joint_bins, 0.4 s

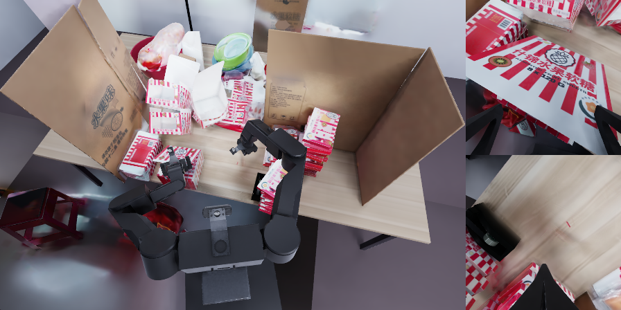R joints -82 22 92 -53 -25 81 19, 530 -157 211, -7 12 -99, 89 46 -1, 0. L joints 52 -36 -72 112 31 80 -76, 485 208 266, 68 14 -72, 21 -98 0, 99. Camera -158 -43 1390, 50 -3 -86, -11 -99 -2

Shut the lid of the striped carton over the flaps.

128 128 128 128 128 128 128 1 91 122 142 135 134 122 159 255
